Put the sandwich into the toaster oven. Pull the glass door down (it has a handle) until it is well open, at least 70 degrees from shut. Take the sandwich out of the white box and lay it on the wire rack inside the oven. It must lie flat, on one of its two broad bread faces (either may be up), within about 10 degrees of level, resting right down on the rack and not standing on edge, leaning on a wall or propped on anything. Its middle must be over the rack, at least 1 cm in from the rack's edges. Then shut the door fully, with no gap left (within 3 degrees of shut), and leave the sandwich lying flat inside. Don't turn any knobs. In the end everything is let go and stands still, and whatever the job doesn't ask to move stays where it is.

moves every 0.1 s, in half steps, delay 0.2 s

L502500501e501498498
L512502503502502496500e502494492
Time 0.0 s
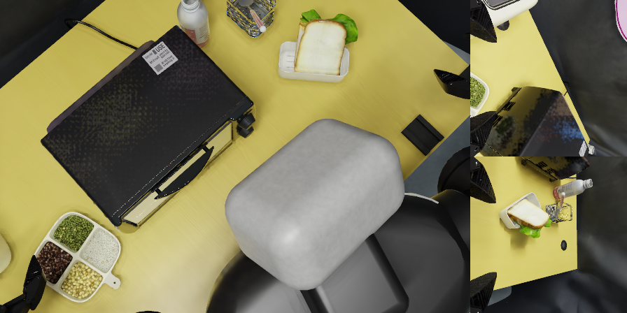C579 R595741350438558553567503575092e612721238 L397740255496556583600499505092e475722170

L525506503504506493500e504488482
L538510505503508490500e506480474
L547514505503508486500e508472466
L558514504504508482500e510466461
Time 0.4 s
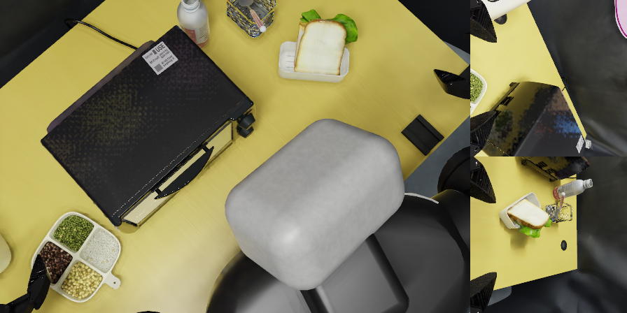C579 R595741350438558553567503575092e612721238 L401741256501554584600495502092e476719168

L568512502506508478500e512458457
L573510500506508474500e512452452
L577508497508506470500e508446451
L577504493508504466500e510440452
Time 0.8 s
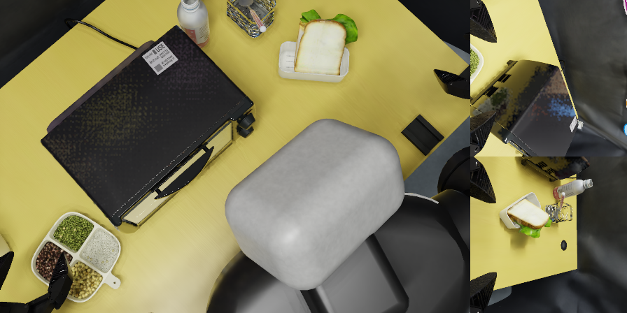C579 R595741350438558553567503575092e612721238 L414742258514548587598480496092e478712160

L578502487505500462500e510434452
L572498484505496462500e508430453
L569494482504492460500e508426457
L559494480501490456500e503424462
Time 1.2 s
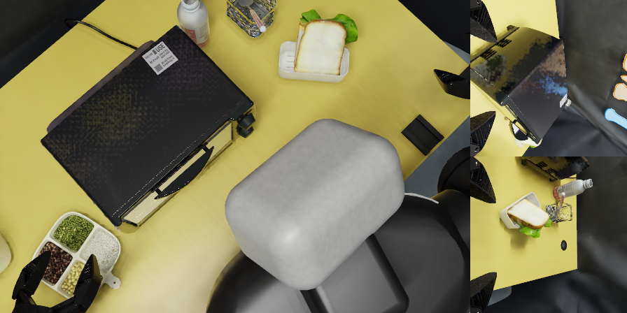C579 R595741350438558553567503575092e612721238 L429740257524537590590456494092e479699151

L550492480500486455500e499424466
L540492477497482456500e499422470
L532494476496480458500e499424475
L523498476493480459500e496428480
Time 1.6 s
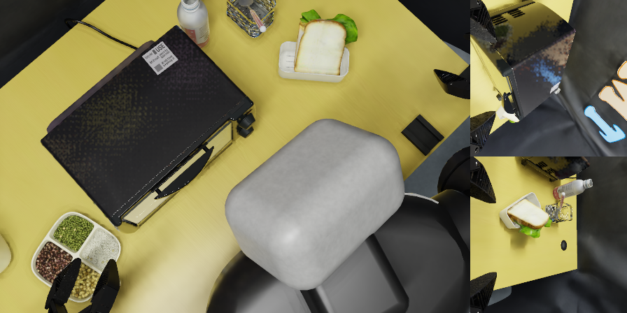C579 R595741350438558553567503575092e612721238 L439737254525527593572430501092e480685144

L515502474492480463500e494432484
L510502474492480467500e495438488
L505504476491480469500e495444491
L504508478491482473500e494452495
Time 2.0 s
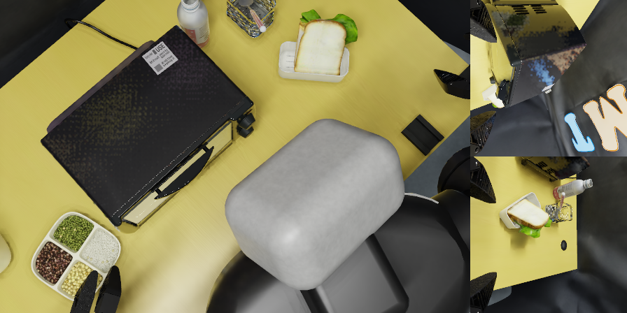C579 R595741350438558553567503575092e612721238 L442735250517524596550414513092e480672140

L501508480493486479500e493462496
L501508485494490484500e495472497
L501506489495494491500e496484498
L501504494e500492500
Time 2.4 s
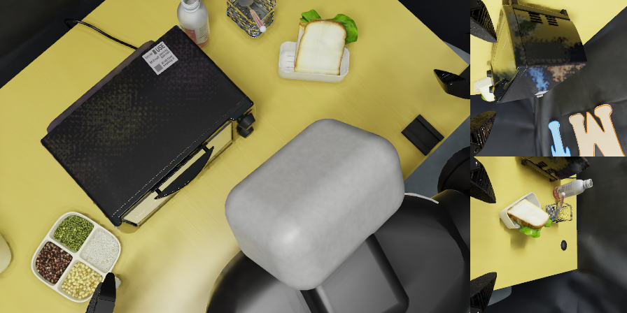C579 R595741350438558553567503575092e612721238 L442736247511526596534408521092e479664139

hold
hold
hold
hold
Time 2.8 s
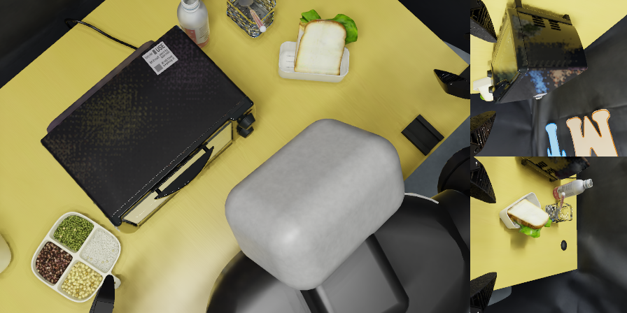C579 R595741350438558553567503575092e612721238 L442737246510527596532408523092e479663139

L505502504501500498500e498504499
L513508520504496493500e497514501
L525516539508494488500e497528501
L541520558511492483500e495542502
L554520571511490478500e496550505
L568518580512490475500e494554508
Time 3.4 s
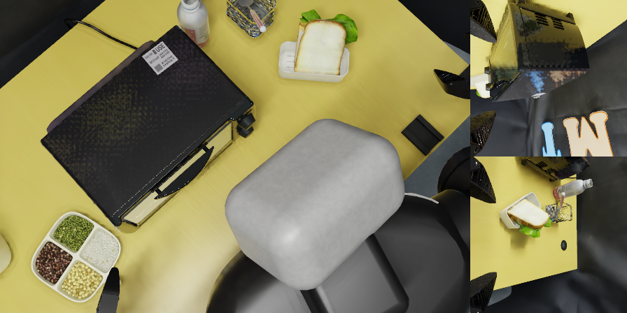C579 R595741350438558553567503575092e612721238 L446740252507524597525406521092e478668140

L577514584512490470500e493558510
L585512581509492469500e492558512
L588506576506494470500e491552514
L586502566505496471500e491548514
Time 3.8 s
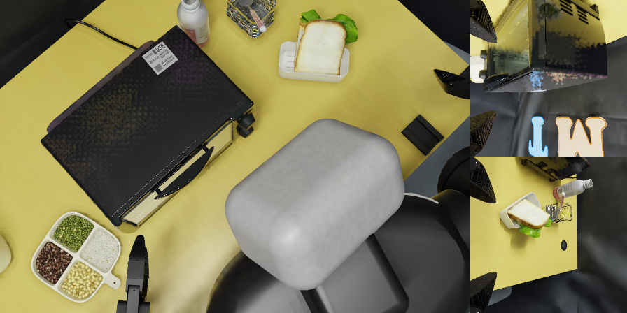C579 R595741350438558553567503575092e612721238 L459745267503517598505402517092e477677141

L578498554504498473500e494540513
L561496539503500479500e495530511
L540494524502502487500e495518506
L516494512e496508503
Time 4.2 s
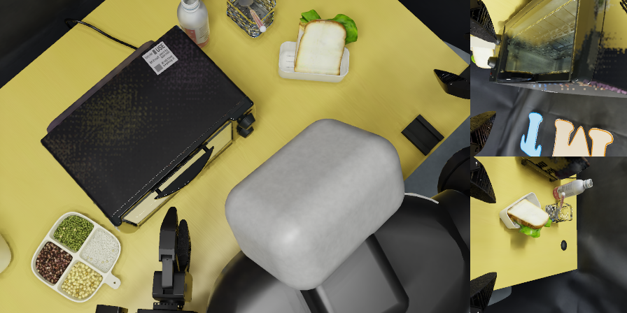C579 R595741350438558553567503575092e612721238 L474746278504515599488402516092e476685143

L504496506
L501496503
hold
hold
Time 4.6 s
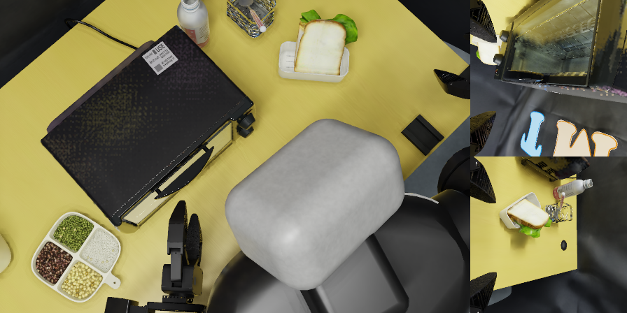C579 R595741350438558553567503575092e612721238 L476745279505515599485402516092e476687144

L497500510505500504486
L495502515506500505486
L490506515506498505488
L493506514506500505479
L493506514505500504484
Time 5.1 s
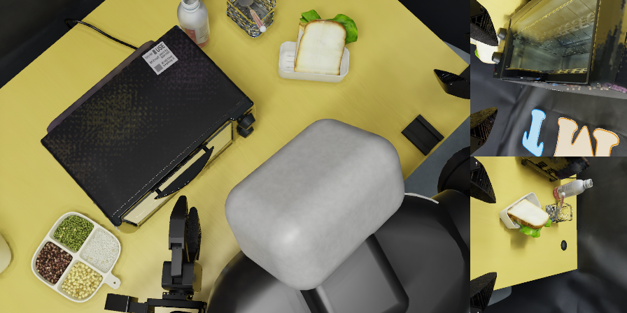C579 R595741350438558553567503575092e612721238 L475745281504512599488401512079e476690145

L493506514505500504488
L495506511505500504495
L495504511505500504484
L495504511503500504485
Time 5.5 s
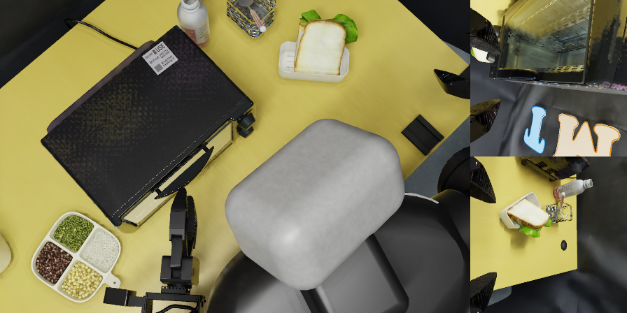C579 R595741350438558553567503575092e612721238 L474746284504509600491401509064e476693147

L496504509503498504488
L496504507503498504495
L496504507
L494504508504500502500
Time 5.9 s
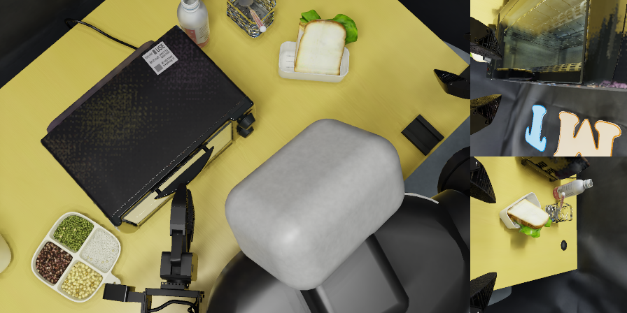C579 R595741350438558553567503575092e612721238 L474747285504507600494400507049e476696148

L496502505
L497504505501500503485
L499504506501500503485
L496504507503500504488
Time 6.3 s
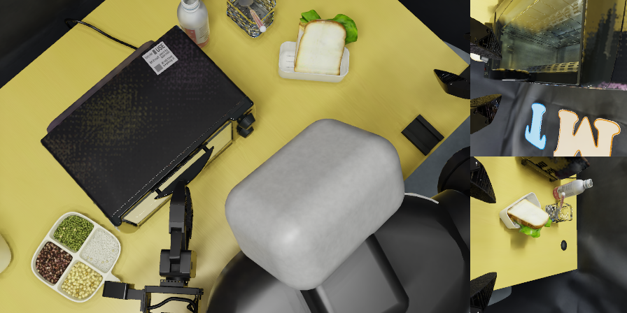C579 R595741350438558553567503575092e612721238 L473747287504505600495400505047e476698149

L495504506504500502495
L495504506
L496504507501500503500
L498502508503500504500
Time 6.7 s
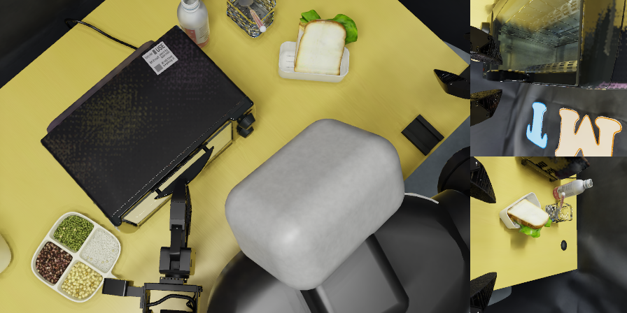C579 R595741350438558553567503575092e612721238 L472748288504504600496400504035e476699150

L497502505
L496502503502500501466
L497502501500500500466
L500502500500500500475
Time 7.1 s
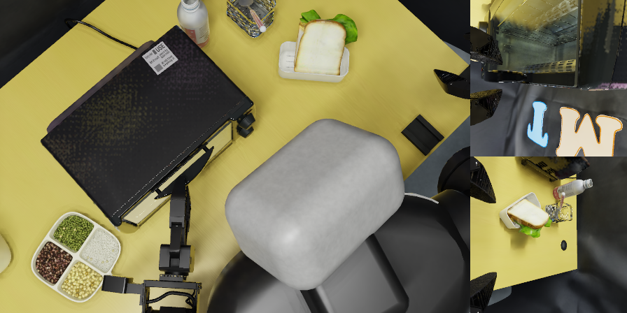C579 R595741350438558553567503575092e612721238 L472748289504502600497400503031e476701151

L500500500500500500482
L500500500500500500482
L500500500500500500482
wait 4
L506502492503500504490
L514504485506500505490
L519506480508498506490
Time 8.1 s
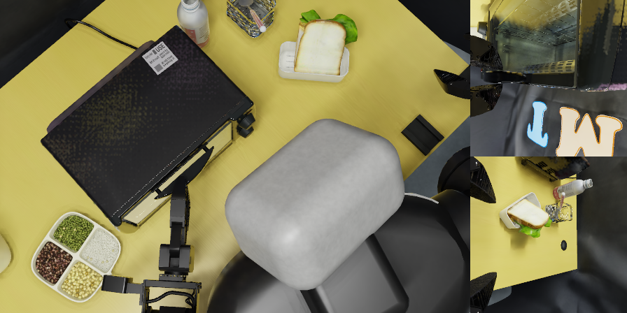C579 R595741350438558553567503575092e612721238 L472748289504502600499400502019e476701151

L519508478508498506490
L519508478506500505490
L519510478506500505490e497496496
L519512478506500505490e496498498
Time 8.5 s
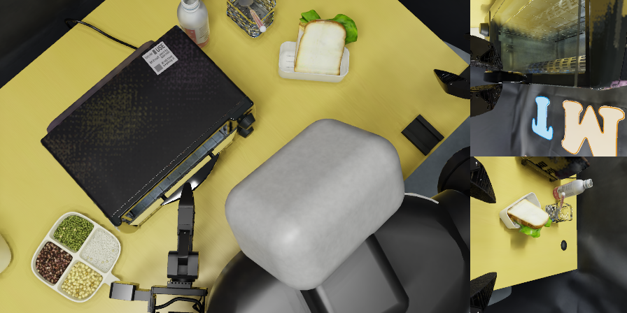C579 R595741350438558553567503575092e612721238 L475749285503496600504400496019e479700151

L519512478506500505490
L519514480506500505490
L519516480506500505490
L519516480506500505490
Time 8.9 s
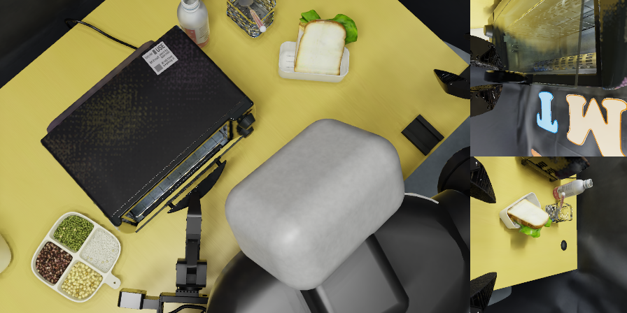C579 R595741350438558553567503575092e612721238 L478750282504491600509401491019e479700151

L519518478506500505490e496506503
L519520478506500505490e494508504
L521522479505502507490
L520522481505502507490
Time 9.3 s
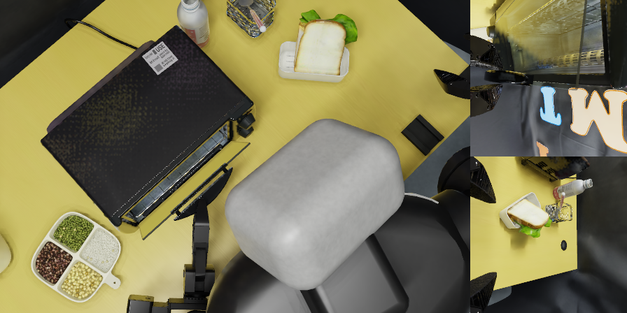C579 R595741350438558553567503575092e612721238 L482752278504485599514402484019e481702152

L519522480505500504490
L514518485501500503516
L509514491498500499516e493502501
L504510495498502499514e489500499
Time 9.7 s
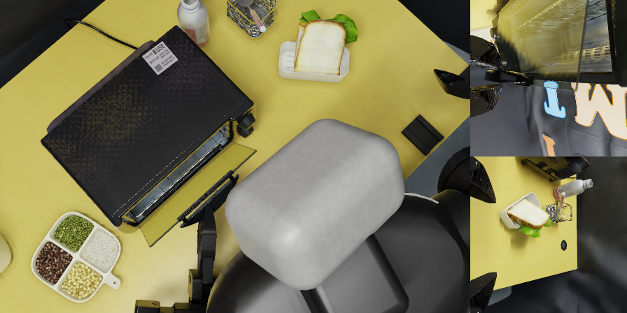C579 R595741350438558553567503575092e612721238 L484755275505480598518404480020e481703153

L503502499500502500506
hold
hold
hold
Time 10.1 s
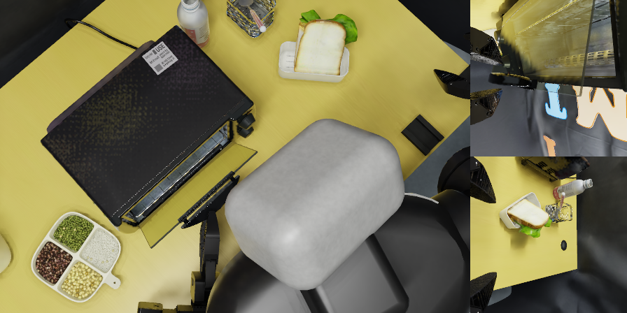C579 R595741350438558553567503575092e612721238 L485756275505481598518403481033e480703152

hold
L496500500487500489509
L493500501476500477509
L493492501473500473515
L493490501473500473511
L493490501473502473515
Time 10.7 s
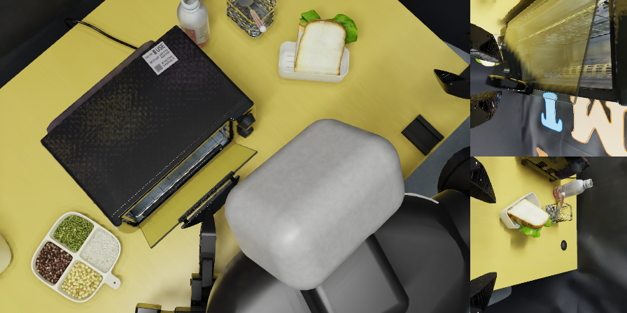C579 R595741350438558553567503575092e612721238 L484757275503492600507401492041e478699150

L494490499473502473511
L493490501472502475515
L495490502473502473511
L490496506477502478509
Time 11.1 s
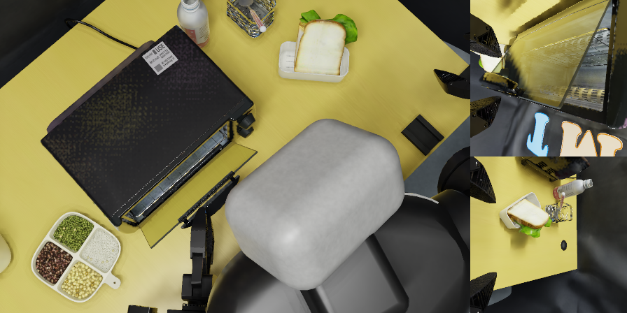C579 R595741350438558553567503575092e612721238 L482757275504513599488402513057e473691146

L488502512482502482505
L485508517485500486500
L485510522488500488500
L490502515495500493500
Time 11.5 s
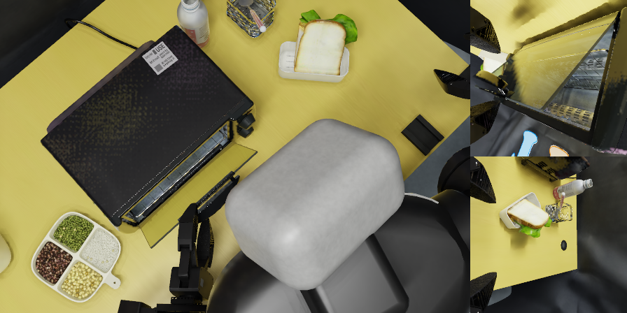C579 R595741350438558553567503575092e612721238 L479758277508530595471409531067e468688145

L494504508494502495500
L496512505489502490500
L498512495491500491500
L505510485495500493500
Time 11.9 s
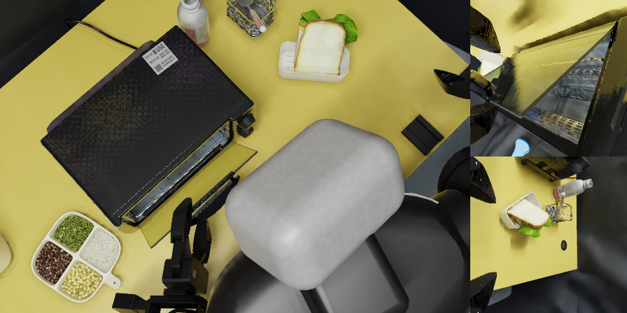C579 R595741350438558553567503575092e612721238 L478760278509535593466413536068e467690146

L509508482495500496500
L510510480495502496500
L512516475494502495500
L511516478494502495500
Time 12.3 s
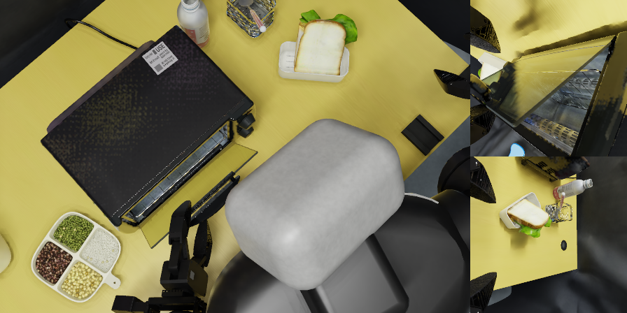C579 R595741350438558553567503575092e612721238 L478762276511538592462416539068e466688145

L508518475495500497500
L505520471495500497500
L506520474495500497500
L504520473
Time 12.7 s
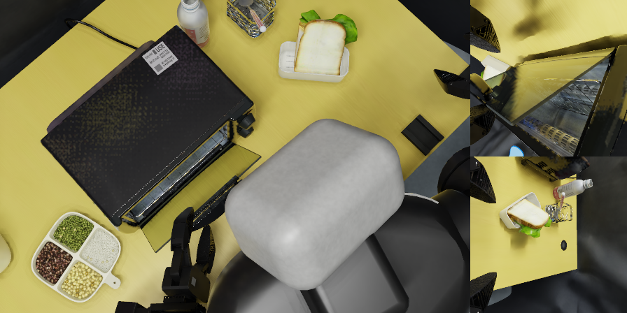C579 R595741350438558553567503575092e612721238 L480764272512540591460418541069e465686144

L501522470
L502520472
L502520474
L501520471
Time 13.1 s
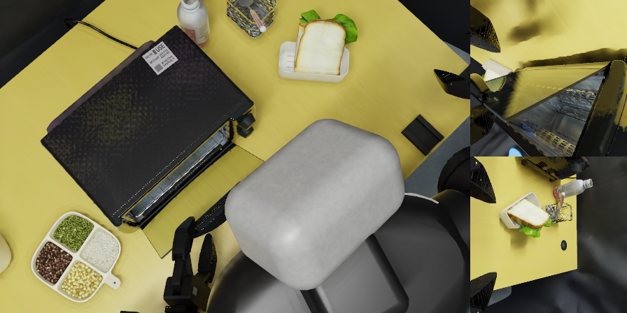C579 R595741350438558553567503575092e612721238 L480766268512540591460418541069e465684144

L502520474
L500520473
L499520470
L500520473
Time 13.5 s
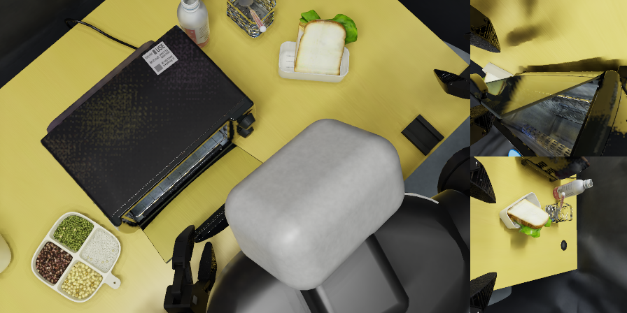C579 R595741350438558553567503575092e612721238 L480768265512540591460418541069e464683143

L500520473
L500520473
L501520476
L499520475496502498494
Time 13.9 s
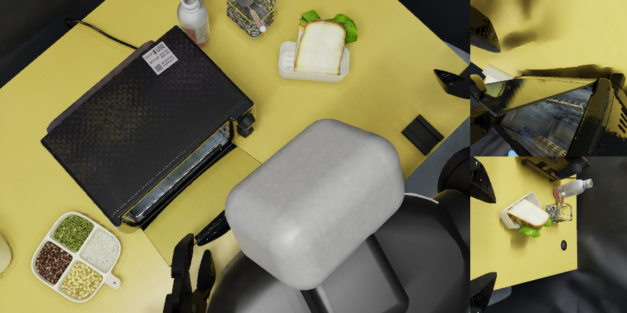C579 R595741350438558553567503575092e612721238 L479771261512540591460418541069e463682143

L498522472496502498494
L499520475497500501495
L499520475497500501493
L498522472498500499494
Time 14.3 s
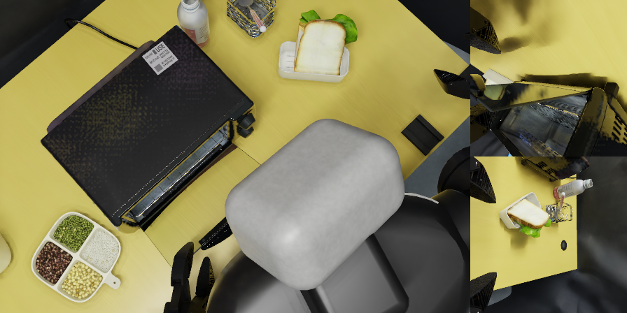C579 R595741350438558553567503575092e612721238 L478774256512540591460418542064e462681143

L499520475496502498495
L500522478496502500490
L500522478497500501491
L498522477498500499493
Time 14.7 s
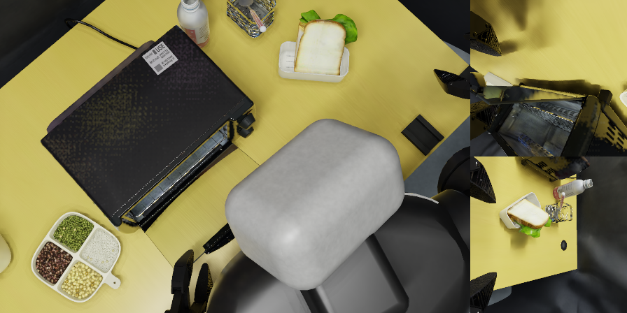C579 R595741350438558553567503575092e612721238 L478776253513541591460419542059e461681143

L500522482498500499486
L502522487497500501488
L502522487497500501491
L501518489
